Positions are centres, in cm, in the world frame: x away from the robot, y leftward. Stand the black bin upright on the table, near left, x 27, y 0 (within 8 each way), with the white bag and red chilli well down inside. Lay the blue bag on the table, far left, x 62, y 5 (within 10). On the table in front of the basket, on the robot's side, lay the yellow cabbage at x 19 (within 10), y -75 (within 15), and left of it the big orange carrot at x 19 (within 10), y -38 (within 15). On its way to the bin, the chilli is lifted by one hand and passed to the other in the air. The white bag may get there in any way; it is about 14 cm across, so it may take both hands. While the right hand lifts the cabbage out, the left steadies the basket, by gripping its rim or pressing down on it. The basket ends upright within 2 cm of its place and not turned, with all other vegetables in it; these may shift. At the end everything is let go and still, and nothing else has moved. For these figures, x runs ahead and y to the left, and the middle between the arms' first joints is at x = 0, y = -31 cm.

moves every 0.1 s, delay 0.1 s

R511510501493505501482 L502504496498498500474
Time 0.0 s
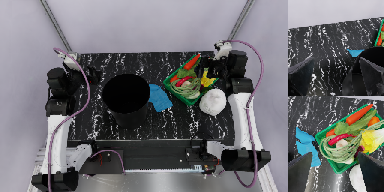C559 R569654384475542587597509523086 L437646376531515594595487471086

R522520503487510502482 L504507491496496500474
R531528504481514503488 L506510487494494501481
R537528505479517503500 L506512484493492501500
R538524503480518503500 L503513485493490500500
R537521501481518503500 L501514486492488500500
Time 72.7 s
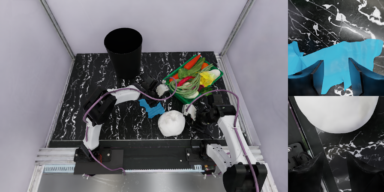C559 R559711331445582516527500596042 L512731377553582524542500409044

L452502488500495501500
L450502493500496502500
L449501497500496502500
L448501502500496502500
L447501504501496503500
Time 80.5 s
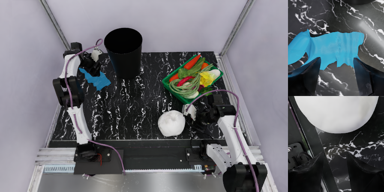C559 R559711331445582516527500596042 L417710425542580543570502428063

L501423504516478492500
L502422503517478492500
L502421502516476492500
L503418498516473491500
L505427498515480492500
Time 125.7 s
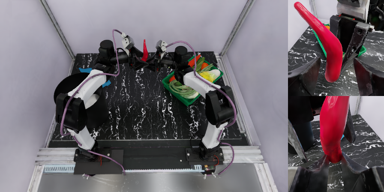C559 R495664401403500524524499597022 L500653399597502526526498403064

L500495503
L500495502
L500495502
L500496502
L500498501
hold
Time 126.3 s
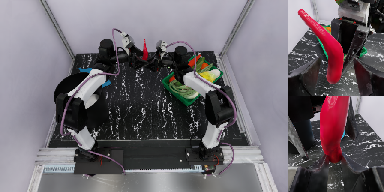C559 R495665401403500524524499597022 L500652400596502527527499404064

hold
L500500500500500500460
L500500500500500500460
L500500500500500500460
L500500500500500500474
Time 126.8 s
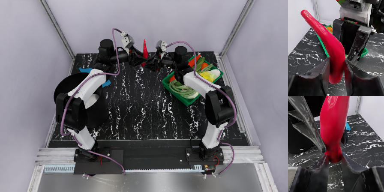C559 R495665401403500524524499597022 L500652400596502528528499404024

L500500498500501500477
L500500498500501500480
L500500499500501500480
L500500499500501500481
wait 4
R500499501500500500539
R500500501500500500539
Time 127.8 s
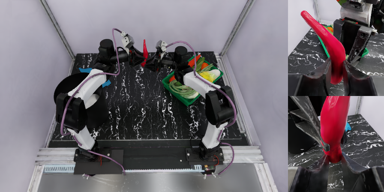C559 R495665401403500524524500597023 L500652400596502528528499404019

R515500497500502500535
R529501494499502500500 L500500500500500500482
R541501489498503500500 L500500501500499500483
R536489489 L500500502500499500483
R532480486501504502500 L488493498497495504490
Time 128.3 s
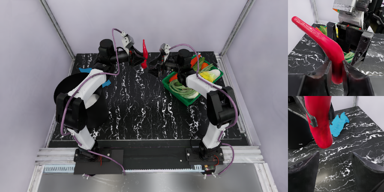C559 R503671402404504529529505595059 L500652400596502526526499404017

R527481483498506502500 L476485494494491508490
R525488483495507502500 L470482491492489510490
R526493488492511502500 L461477485493487511490
R526496494490514502500 L454477482493485512490
R522499495489514502500 L455484483493486513490
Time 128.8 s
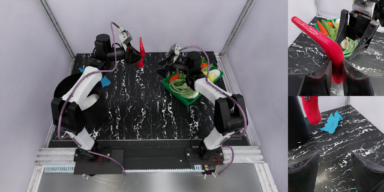C559 R514669399408505540540507591059 L493645397593512534535493407017

R520499496488514503500 L453492481492486513490
R520499497488515503500 L452499479491486513490
R520500497488516503500 L449503477490485513490
R520500497488516503500 L448503475492485513490
R520499497488516503500 L448502473494486512490
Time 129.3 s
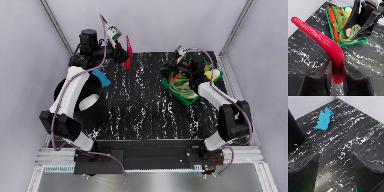C559 R519671399416509553554517582059 L479641392585525546549490414017

R520499497488516503500 L448504471495487511490
R516498497491512502500 L461504477496490509490
R516500497491512502500 L463504477497491508490
R517501497491513503500 L462505477497491509490
R519502497489515503500 L455506474496489509490
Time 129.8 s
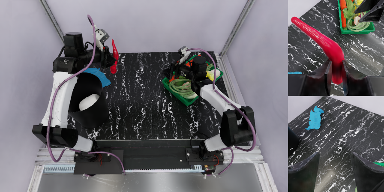C559 R524672399426516565567524571059 L464641385575536555562489422017

R515499496492511503500 L463503478498491508490
R515497497492512503500 L464502476498491508490
R516498497492513503500 L464503474498492509490
R518499497490515503500 L456504472497490509490
R515497497493511503500 L464503477498492508490
